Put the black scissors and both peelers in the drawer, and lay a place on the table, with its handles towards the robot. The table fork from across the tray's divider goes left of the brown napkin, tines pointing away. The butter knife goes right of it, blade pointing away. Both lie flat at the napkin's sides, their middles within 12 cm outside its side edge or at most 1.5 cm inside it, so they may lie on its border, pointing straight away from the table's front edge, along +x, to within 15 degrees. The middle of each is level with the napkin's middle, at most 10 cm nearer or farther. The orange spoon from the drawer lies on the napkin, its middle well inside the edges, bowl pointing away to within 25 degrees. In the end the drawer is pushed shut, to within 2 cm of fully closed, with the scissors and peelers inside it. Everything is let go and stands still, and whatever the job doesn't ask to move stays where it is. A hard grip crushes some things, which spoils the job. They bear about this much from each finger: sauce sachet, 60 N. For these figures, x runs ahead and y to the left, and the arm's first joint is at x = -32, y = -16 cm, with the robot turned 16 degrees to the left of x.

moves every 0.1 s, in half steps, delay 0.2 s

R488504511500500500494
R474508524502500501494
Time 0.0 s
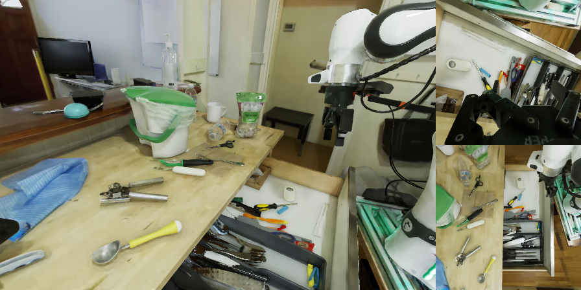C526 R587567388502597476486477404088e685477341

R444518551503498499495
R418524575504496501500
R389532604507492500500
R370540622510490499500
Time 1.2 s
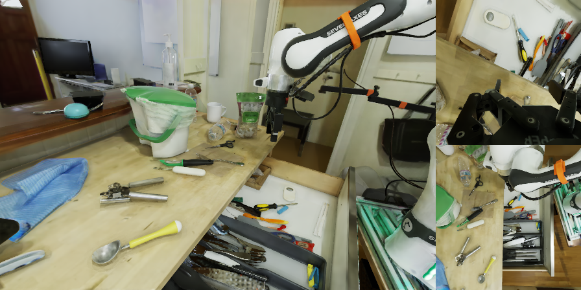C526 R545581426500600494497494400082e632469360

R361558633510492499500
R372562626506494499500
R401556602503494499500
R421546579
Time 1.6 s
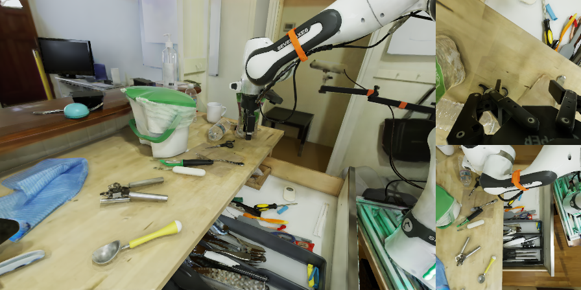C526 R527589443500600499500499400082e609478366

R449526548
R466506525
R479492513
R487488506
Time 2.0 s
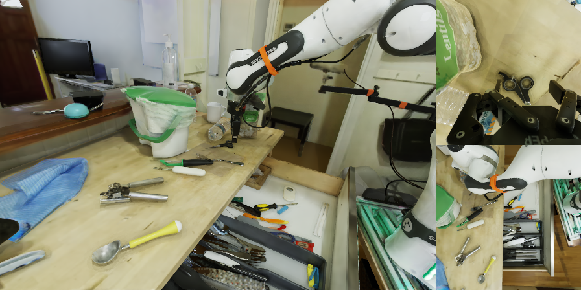C526 R519596452501600501501501400082e597486371

R491488503
R493490503
R493494503
R495498504
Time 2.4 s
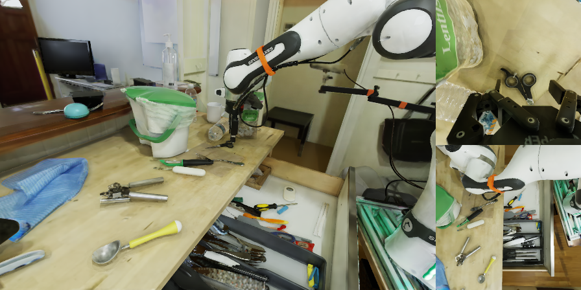C526 R518595452501600500502500400082e596487372

hold
hold
hold
hold
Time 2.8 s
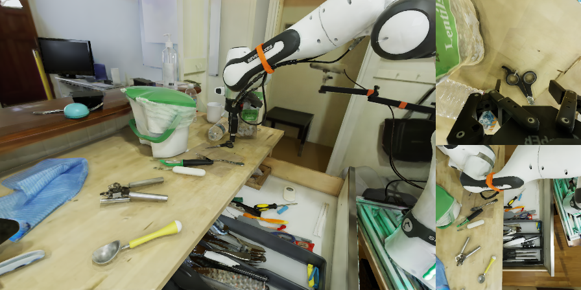C526 R517594453500600500503500400082e596488373

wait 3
R500514500
R498532499500498500500
R497542501
R496550502
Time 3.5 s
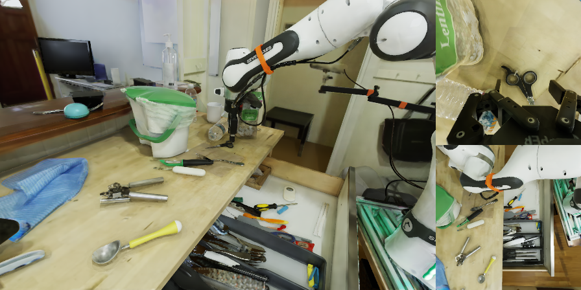C526 R517596452501600499503499400082e595489373

R496544507
R494536508505498503500
R494528508505498503500
R494524508505498503500
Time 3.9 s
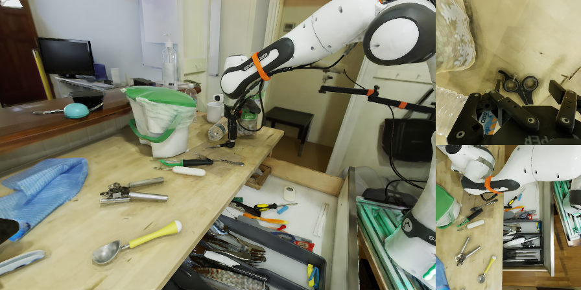C526 R517602452502600498504498400082e594491374

R496516507504500505500
R496512507504500505500
R497510505504500505460
R498510506505500503460
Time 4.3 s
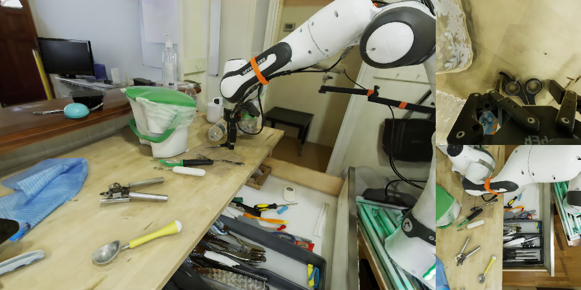C526 R517604452502600498504498400082e593492374

R499510502503500502460
R502516497502500501460
R502518494502500501460
R502518494502500501460
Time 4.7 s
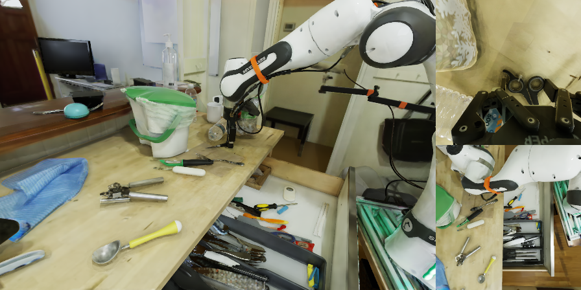C526 R516603454500600499504499400068e593491374

R502518494502500501460
R502518494
R502518494
R502518494
R502518494
R502518494
R502518494
R502518494
R502518494
R502518494
R502518494
R502518494
R502518494
R502510494
R502502494
R502494494
R503486492
R502478489
R503472488
R504462479
R507452468502504501490
R511448459503508499490
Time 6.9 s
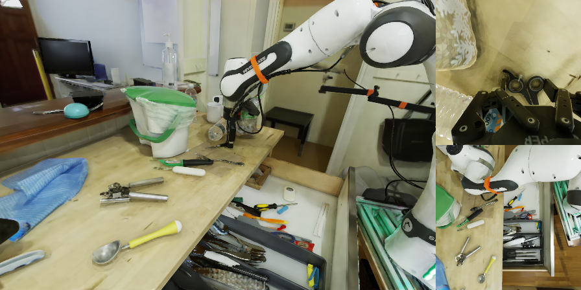C526 R516602453500600499504499400068e593491374

R518446452501512498490
R524448449502516497490
R529450450502518497490
R531450451502518497490
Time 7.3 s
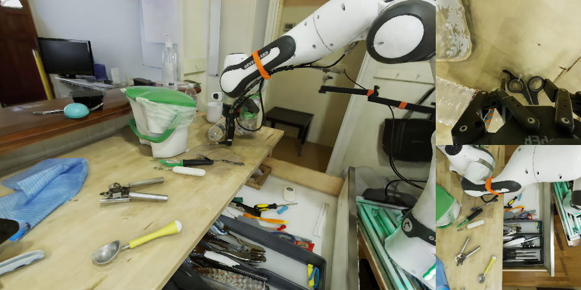C526 R514598449498600499502499400068e595488372

R532452452501518496490
R532452452501514496490
R531454453502512497490
R531464465502510497490
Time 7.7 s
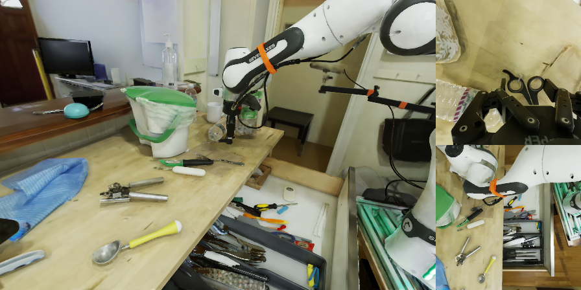C526 R514593444499600499496499400068e598485369

R529472474503508495490
R528480483503508495490
R525484488503508495490
R524484490502506497490
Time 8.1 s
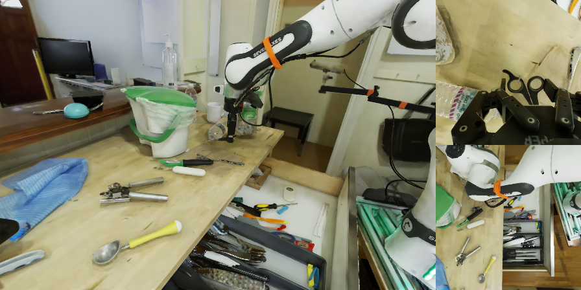C526 R515590441499600499495499400068e601483367

R522484488502506497490
R519484489
R514486490
R507492493
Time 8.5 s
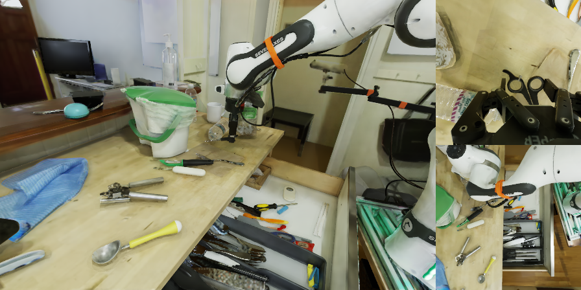C526 R517589440500600500492500400068e602481366

R504498498
hold
R498504503
R495504504
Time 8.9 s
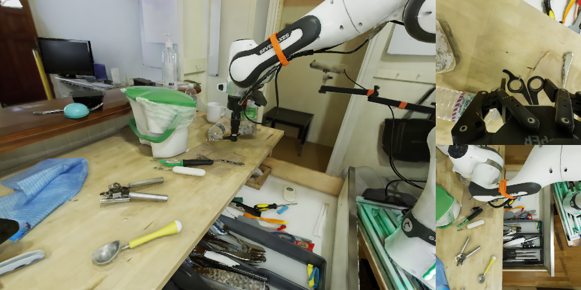C526 R519588439500600499492499400068e604480366

R494502506
R494502506
R494502506
R494502506
R494502506
R494502506
R494502506
R494502506
R495502504
R496502502
hold
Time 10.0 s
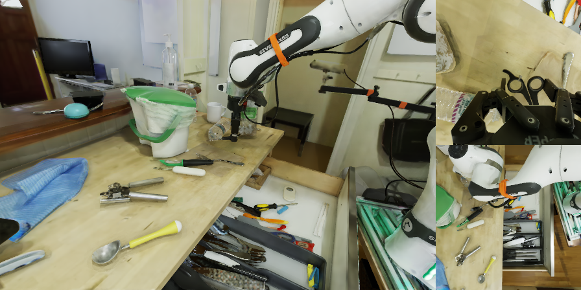C526 R518588439500600500492500400068e603480366

hold
hold
hold
hold
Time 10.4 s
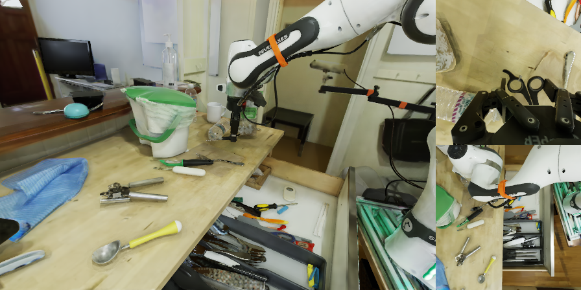C526 R518589440500600500492500400068e604480366

R517498497
R533496493500502500490
R570494485500506500490
R604490474500510500490
R643484459501518503490
R667478445499524504490
R681476431500532507490
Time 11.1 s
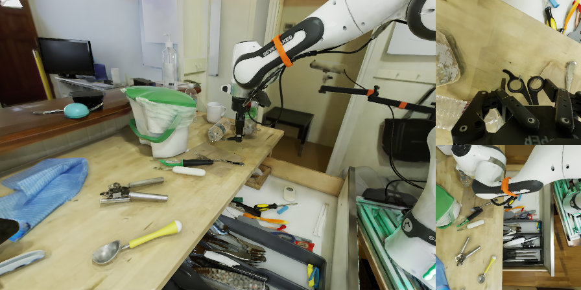C526 R528589441503600500488501401068e610477365

R685478422499538509490
R684482416498546511490
R682484415498550513490
R676504420498552513490
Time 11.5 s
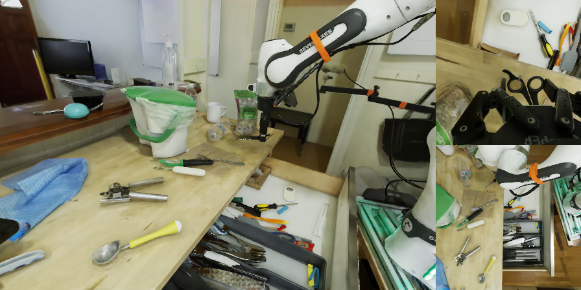C526 R554586437505600501469502405068e630470362

R671520424500552514490
R647558432501546513490
R624586441501542513490
R588624455502536511490
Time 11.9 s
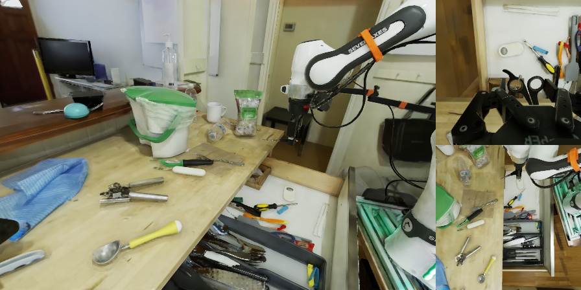C526 R583589430503600499443501418068e652467357

R563650467502530508490
R530664484502524504490
R510672499500518500490
R482662517499512497490
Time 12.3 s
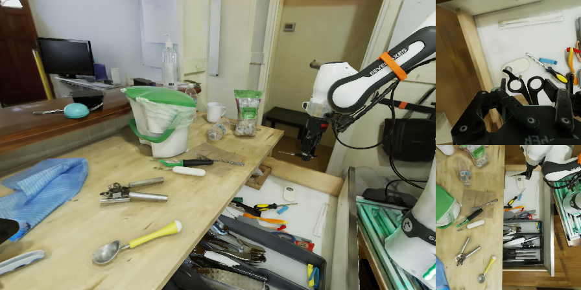C526 R593606426498600499432498427068e651468357

R467650535503504492490
R468646544505500489490
R472644542505496489490
R487628530504496491490
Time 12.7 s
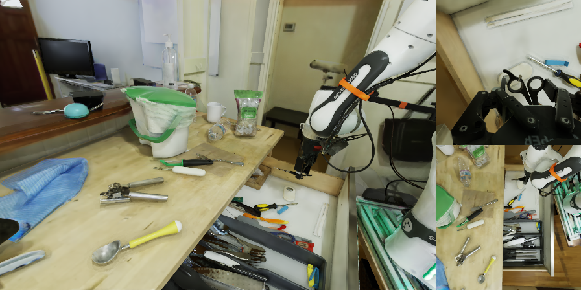C526 R588626428496600498426495433068e627472367

R504610522502496494490
R511582517
R511560512
R508534510
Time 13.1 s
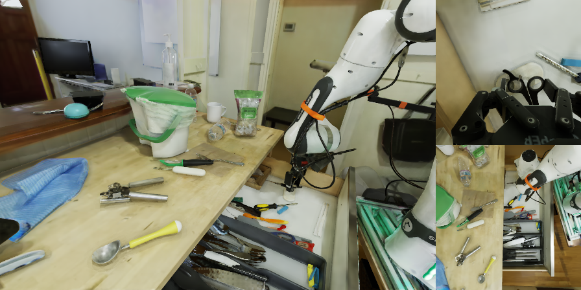C526 R586643430501600498427499432068e607481375

R506516506
R504504505
hold
R504498501503498502514
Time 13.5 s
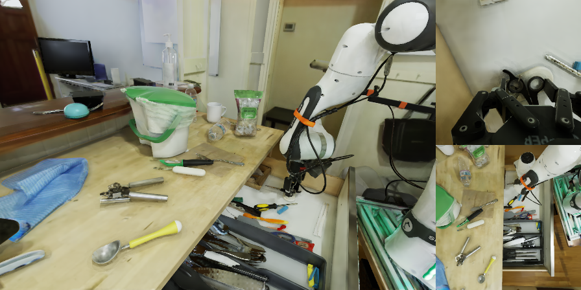C526 R586648431500600498427499432068e604485380

R506498499502498501513
R505498496500500500513
R506498494500500500507
R504498493
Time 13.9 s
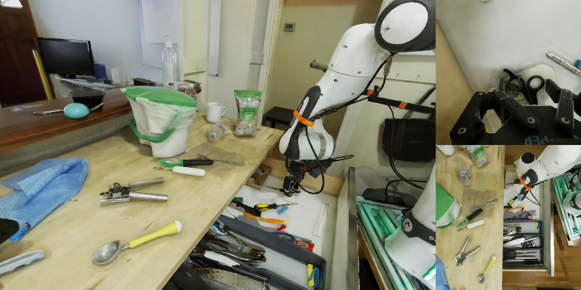C526 R586648432499600499428499431081e604486380

R504498493
R503498495
R501498496
R498496499
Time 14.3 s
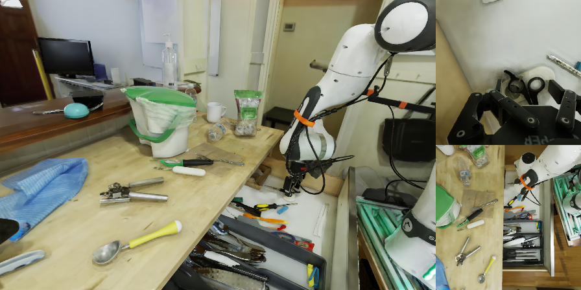C526 R587648431500600499428499431080e604486380

R498496499
R500496500
R500496500
hold
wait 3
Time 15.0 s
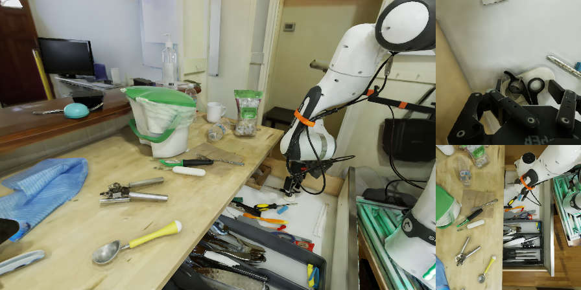C526 R587648431499600499428499431080e605485380

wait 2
R500484500
R500466500
R497428501
R497394498
R484356494497498498500
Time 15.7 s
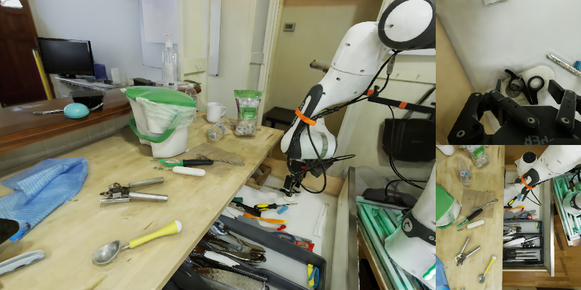C526 R587645433499600501428500430080e608482377

R476330489496496499500
R469316489494492501500
R469314489493490503500
R473314494493484503500
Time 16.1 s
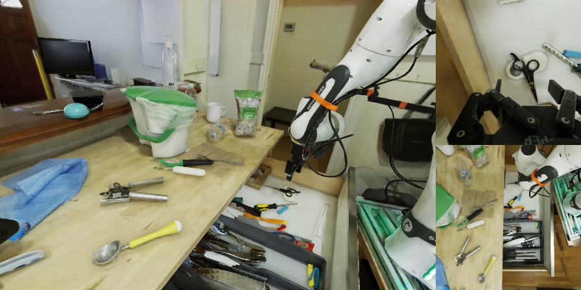C526 R584623436501600502433502426080e622473368

R475312505496478502500
R473312518498472499500
R472316527501466496500
R466322540502458494500
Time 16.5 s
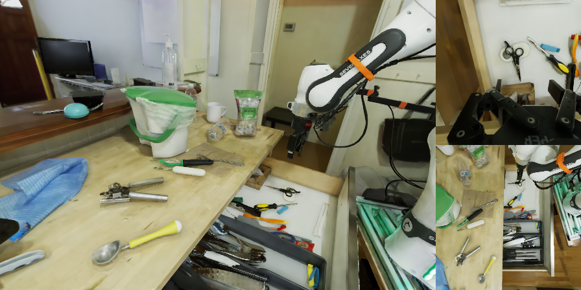C526 R579596435497600499443497418080e646468361

R460330553503450492500
R451342570502448489500
R442352586503446488500
R427370605502450487500
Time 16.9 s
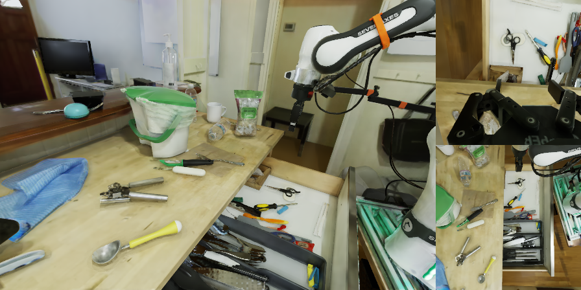C526 R573569440494600499465497406080e655468359

R416386622503452485500
R405412641504458483500
R397432655505462482500
R387460658506468480500
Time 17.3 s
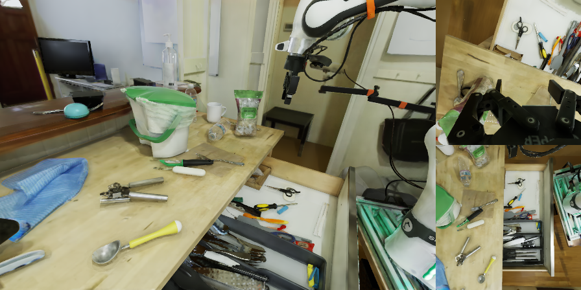C526 R561547455491600497493497400080e640469363

R384480658507472478500
R385506647507478478500
R386522631506482477500
R403530601504486479500
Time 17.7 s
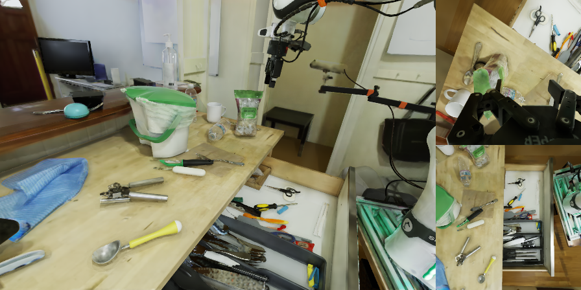C526 R548541472491600498505499400080e618476371

R420532576503490481500
R446524548503492485500
R465512527502496487500
R479506513502498489500
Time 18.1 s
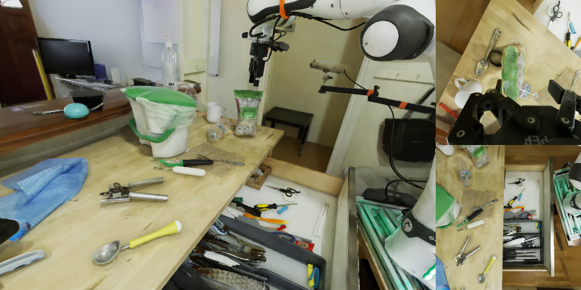C526 R536546485496600499510500401080e602489382

R486502503501498491500
R488504499501498491500
R489508498499500490500
R490508501501500491500
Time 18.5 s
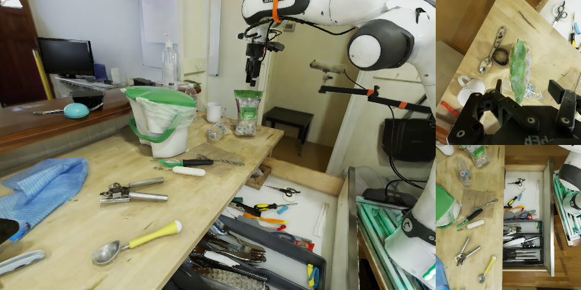C526 R536545486497600499511500401080e599493386

R489504505503500495500
R492498504
R498492503
R503490502
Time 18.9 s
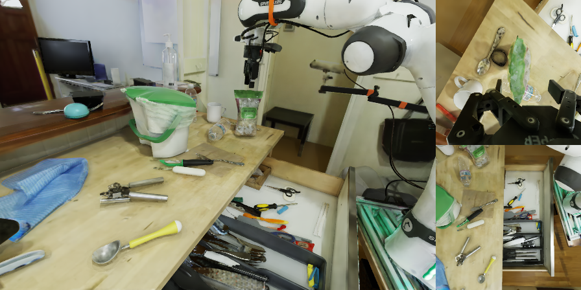C526 R534547486500600499513499401080e598495387

R506492499
R506496499
R503500495
R502500494
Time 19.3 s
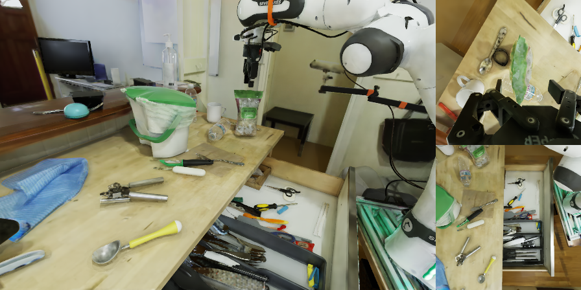C526 R534546487500600500512500401080e597495387

R502500494
R502500494
R502500494
R502500494
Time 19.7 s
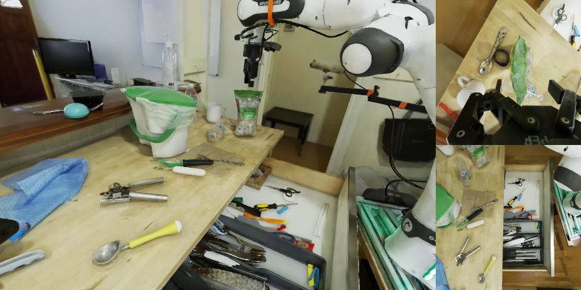C526 R534546487500600500511500401080e597495387

R502500494
R502500494
R501500496
hold
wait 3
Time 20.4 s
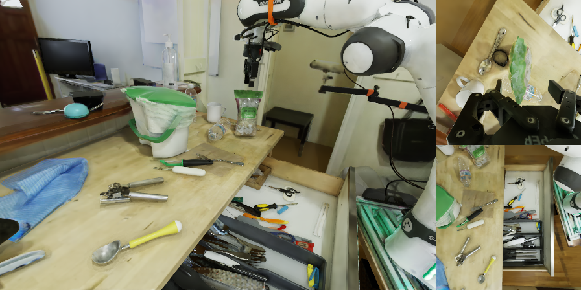C526 R534546486500600500511500401080e598495386

hold
hold
R501516503
R504530505
R506546509
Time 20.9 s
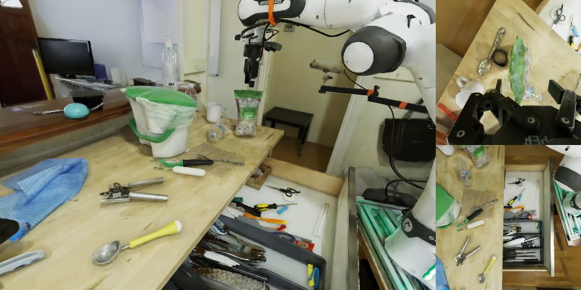C526 R535546486500600499511499401080e598494386

R507556512
R507554507
R506550502
R506532492
